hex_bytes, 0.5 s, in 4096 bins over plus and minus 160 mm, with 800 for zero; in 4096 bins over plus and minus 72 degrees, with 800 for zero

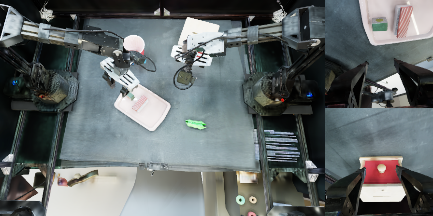R 117 732 427, 11 96 26, -95 3 31, 57. L -176 704 282, -16 96 -21, 77 -1 -64, 47. Camera 836, -1 96 29, 100 1 0

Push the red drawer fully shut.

7FE7FE81180380180501C800800800800800800373
